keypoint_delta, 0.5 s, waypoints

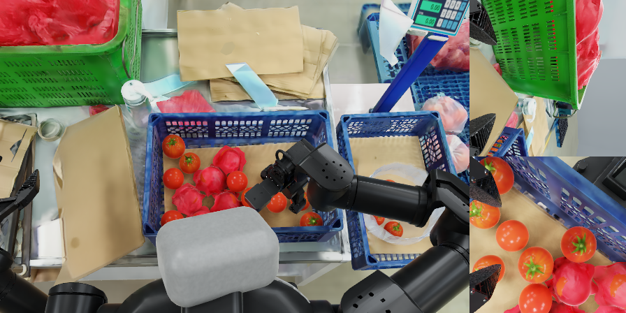R 127 1071 328, -4 100 -2, -65 -1 76, 81. L -487 888 356, 33 26 91, 94 -1 -34, 92. Camera 1397, 1 92 38, 100 -1 0

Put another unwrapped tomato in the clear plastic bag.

R497535500503500496498500503
